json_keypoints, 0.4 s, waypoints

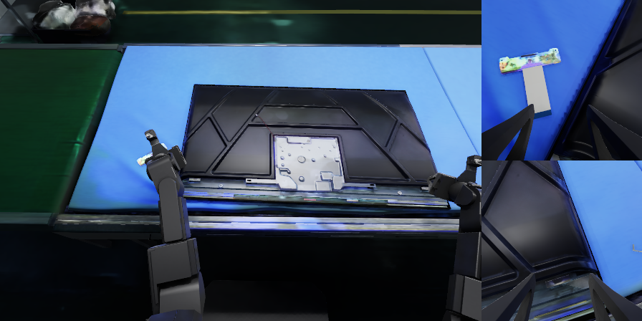R 446 -519 112, 63 -19 -76, -31 -95 -2, 57. L 524 345 112, 61 22 -76, 44 -89 9, 58. Camera 141 98 806, 48 1 -88, 1 -100 0
{"right": {"points": [371.2, -496.8, 202.3, 458.4, -482.5, 112.5, 434.6, -555.9, 110.8]}, "left": {"points": [451.4, 317.8, 203.4, 541.3, 309.5, 115.2, 506.8, 379.5, 108.3]}}

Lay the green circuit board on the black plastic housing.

{"right": {"points": [383.0, -554.4, 207.2, 464.3, -544.0, 111.5, 435.0, -614.9, 109.6]}, "left": {"points": [480.6, 342.8, 207.7, 563.2, 340.8, 112.3, 522.6, 407.2, 107.6]}}
